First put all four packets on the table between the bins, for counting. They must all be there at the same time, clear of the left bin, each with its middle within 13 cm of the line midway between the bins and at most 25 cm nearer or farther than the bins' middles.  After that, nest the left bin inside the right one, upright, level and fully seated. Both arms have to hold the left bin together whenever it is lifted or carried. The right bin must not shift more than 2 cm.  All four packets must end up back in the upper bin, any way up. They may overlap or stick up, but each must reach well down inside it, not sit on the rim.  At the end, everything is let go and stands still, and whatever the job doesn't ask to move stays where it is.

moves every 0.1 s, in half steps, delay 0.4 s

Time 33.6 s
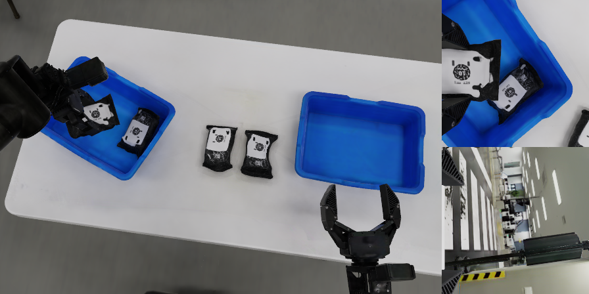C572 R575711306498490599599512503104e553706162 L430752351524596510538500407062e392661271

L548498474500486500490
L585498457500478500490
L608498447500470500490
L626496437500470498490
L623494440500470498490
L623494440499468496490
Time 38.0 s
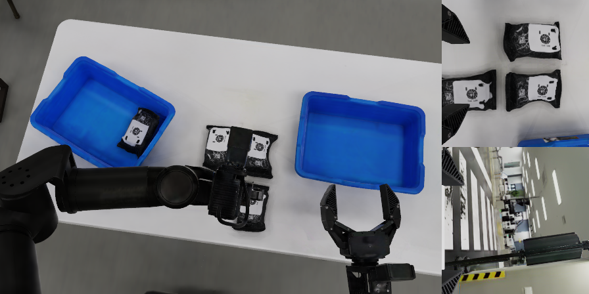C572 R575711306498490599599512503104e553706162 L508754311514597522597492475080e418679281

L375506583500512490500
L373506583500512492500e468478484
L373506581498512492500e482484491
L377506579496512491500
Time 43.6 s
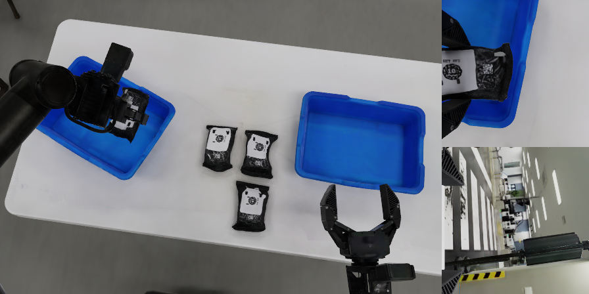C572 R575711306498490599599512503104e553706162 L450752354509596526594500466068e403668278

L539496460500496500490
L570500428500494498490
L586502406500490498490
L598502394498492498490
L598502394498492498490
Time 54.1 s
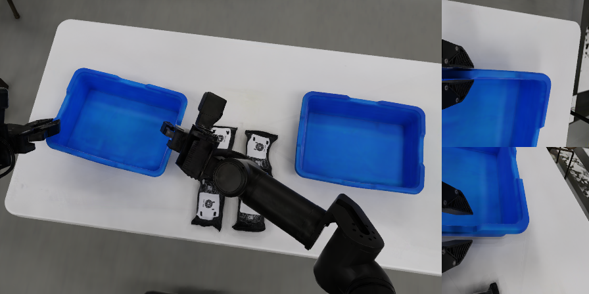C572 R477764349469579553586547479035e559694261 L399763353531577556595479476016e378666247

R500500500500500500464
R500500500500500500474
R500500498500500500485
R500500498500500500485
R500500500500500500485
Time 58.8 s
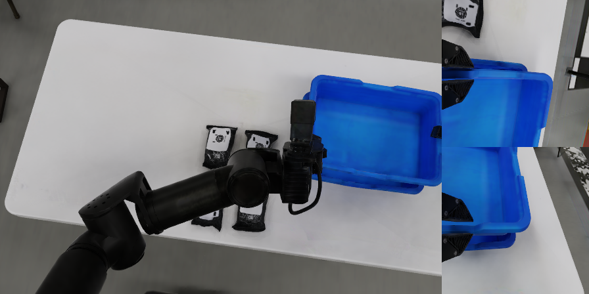C572 R635742338465582546588545485015e616660248 L558741334526579556597478486016e460698273

R494542499 L495546497
R493560493 L493564493
R494562491 L494568491e493506495
R495548493 L495552493e494498503
R497534493 L497534496
R501516496 L500514500
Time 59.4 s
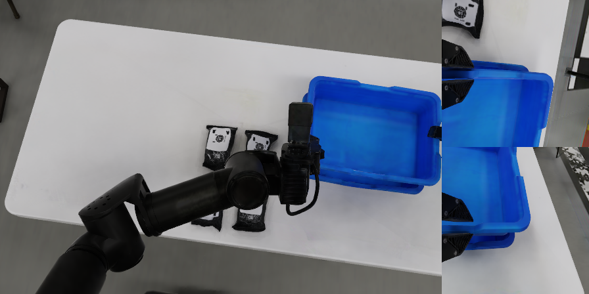C572 R634748338466581547588546486015e614662250 L557747334526578557597478487016e459698272

R501508494 L500506498
R501504496
R501504496
R501504496
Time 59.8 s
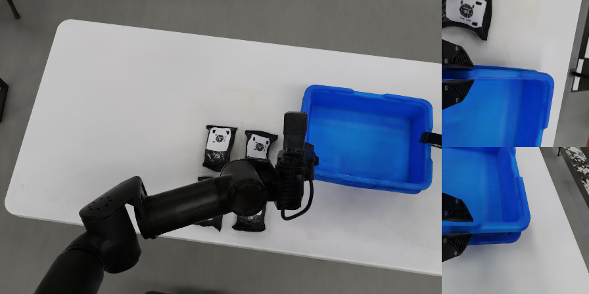C572 R634754338465581547588546486015e611665253 L557755333526579556597478487016e459699271

R501504496
R501504496
R502502498
hold
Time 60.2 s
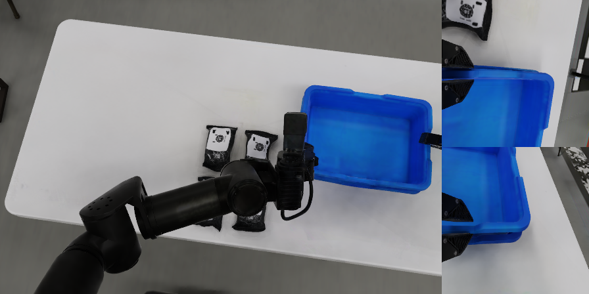C572 R633754338465581547588546486015e611666253 L557755333525579556597478487016e459699271

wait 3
R502502498500500500522 L500498500500500500522
R500502498500500500521 L500498500500500500522
R502500500500500500518 L500500500498500500519
R502498500500500502508 L500500500498500500508
hold
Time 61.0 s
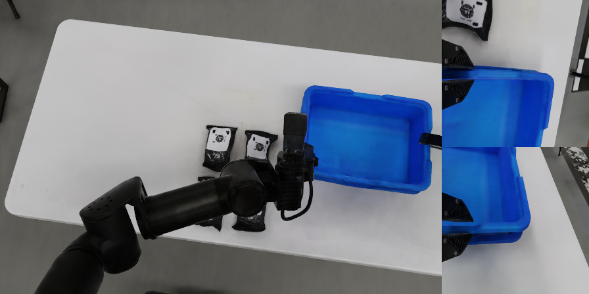C572 R633754338465581547588546486016e610666253 L557755333526579556597478487017e459699271

Re505500493
Re507500493
R493500503e507500493
R504480489e536490463 L494480491
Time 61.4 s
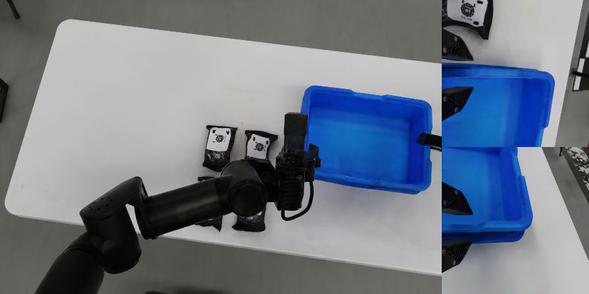C572 R633755337464581546587546486035e610666254 L557755333526579556597478486036e459699271

R514456477e559480438 L490458480
R494430471e574474408 L457446476502500500500
R452410485 L420446475505500503500
R408426499502496491540 L391464482505500505500
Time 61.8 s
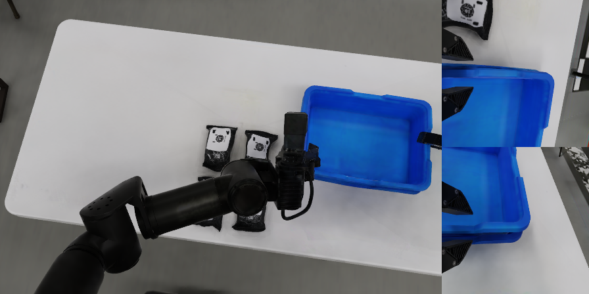C572 R633752337464580547587548485035e614664249 L556752332525579556597479487036e455699272

R387456505501496485540 L388474489505502503500e389496497
R376486499499496482538 L378482493505500505500
R384498502498498480520 L379480495507500507500
R387506503498498480509 L380482492507500507500
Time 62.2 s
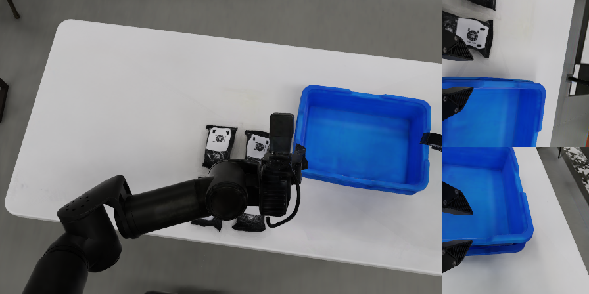C572 R624739334466582546587546483044e623662237 L542743329523578558597481487036e443699272

R383504508500498480500 L378482493505500507500
R382502510502498479500 L380482490505500505500
R382502510502498479500e461558528 L380480492505500505500
R378502513502498481500e448564538 L378482493505500505500
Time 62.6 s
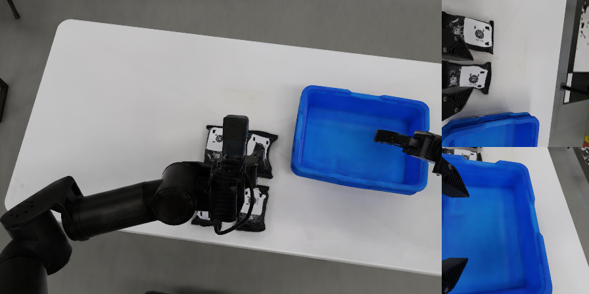C572 R597741331475588541592534482083e623668231 L516740329519576562598487486036e421696269

R379498519503500483500 L379480495507500507500e404444443
R384496520502502481500 L378482493505500507500e409434438
R380496521503500483500 L378484491505500507500
R382494523505500483500 L378482493505498507500
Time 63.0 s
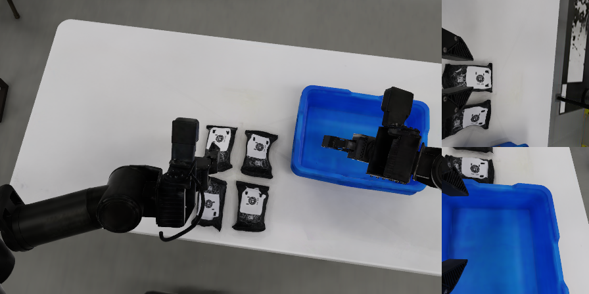C572 R571744329487592536596521482083e616677237 L491736328516575565599491486036e399686261

R387494526505502483500 L380484492505500507500
R411492525506504487500 L407488493503500506500
R440490528506504491500 L429492493501500506500
R479488530507504495500e483486526 L468498494
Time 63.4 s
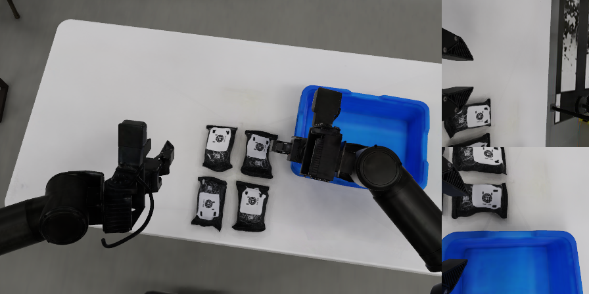C572 R544747328499595532598507482083e602686247 L465732327512572568599497487036e382670250

R502484532510504498500e503482516 L491502496
R519482533512506498500 L503502495
R512482530510504500500 L503502495
R510482531508504500500 L503502495
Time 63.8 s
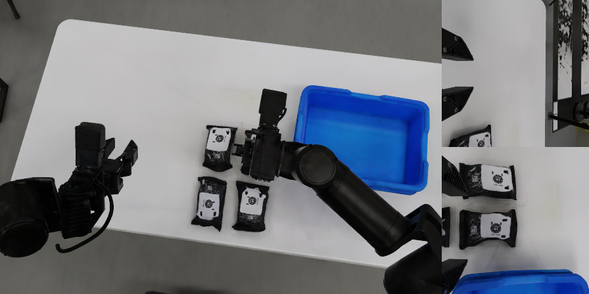C572 R528749327505595530598500483083e590690255 L450729327509571570599501487036e375655243

R512482530508504500500 L503502495
R506486521506502501500
R502492512
R501496506
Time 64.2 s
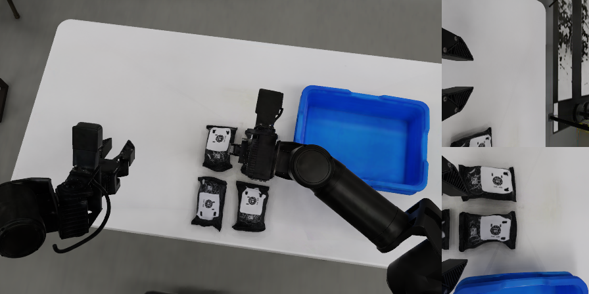C572 R530748329506595532598500481083e590688256 L451729327509571570599500486036e374654243

hold
hold
hold
hold
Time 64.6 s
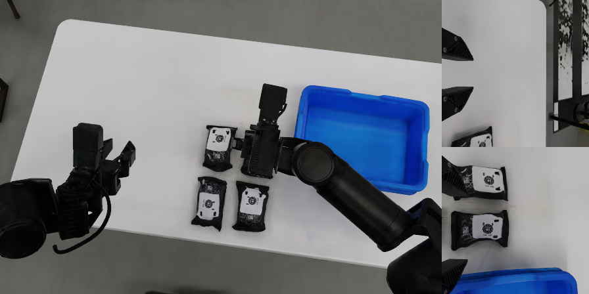C572 R530747331506594533598500481083e590688256 L451730327510571570599500486036e374654243

R501528504
R504554509
R508596511
R509620517
R510612510
R510590508497500496500
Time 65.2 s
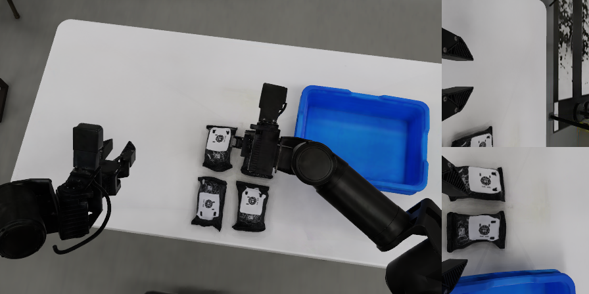C572 R530754334505594535598501481083e588689256 L451730327510571570599500486036e374654243

R506566509
R505552505
R505526503
R504508499
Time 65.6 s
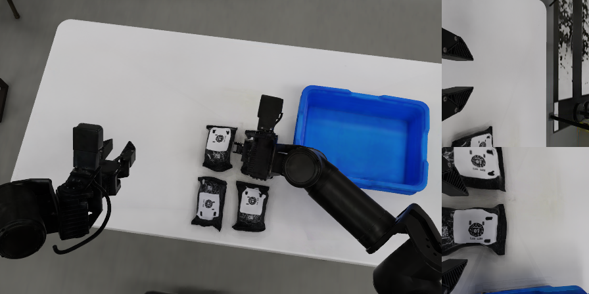C572 R531772337506594535598501481083e584692256 L451730326510571570599500486036e374654243

hold
hold
R500500500500500500460
R500500500500500500460
